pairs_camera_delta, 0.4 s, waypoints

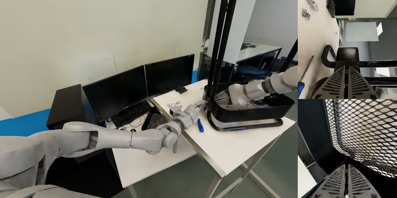R 364 17 683, -42 26 87, 6 96 -26, 7. L 319 22 688, 76 -41 51, -7 -83 -56, 8. Base. Head 13 36. Camera 547, -9 -81 -58

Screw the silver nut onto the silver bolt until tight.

R: position x=-3 y=-2 z=+1 rotation rx=-8.4 ry=+0.4 rz=-0.4 grip=-5 | L: position x=+0 y=+0 z=+0 rotation rx=+0.0 ry=+0.1 rz=+0.1 grip=+1 | base forward=+0 left=+0 turn_left=+0.0 | head pan=+0.1 tilt=+0.1
